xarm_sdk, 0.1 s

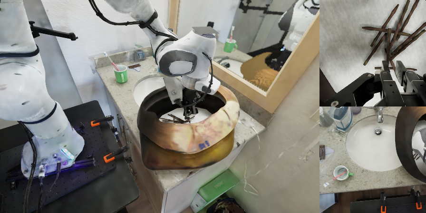R 489 -164 64, 0 -1 -100, 36 93 -1, 17. Camera 128 -498 565, 40 60 -69, 85 -52 3
arm.set_servo_cartesian([489.0, -164.3, 64.4, -179.7, 0.0, 158.9])
arm.set_gripper_position(165)

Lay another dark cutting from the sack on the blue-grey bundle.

arm.set_servo_cartesian([484.8, -163.2, 50.1, -179.9, 0.0, 159.0])
arm.set_gripper_position(156)
